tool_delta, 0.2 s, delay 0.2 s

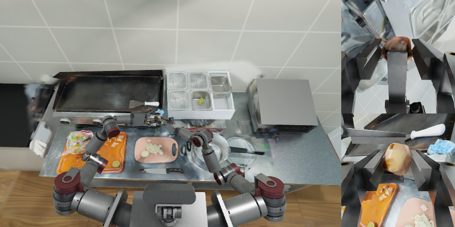R -74 1048 654, -66 37 66, 72 55 41, 32. L -83 1051 659, 72 56 41, 22 -74 63, 40. Camera 1399, 1 83 55, 100 -1 0

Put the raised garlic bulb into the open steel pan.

R500500500500500500492 L500500500500500500530
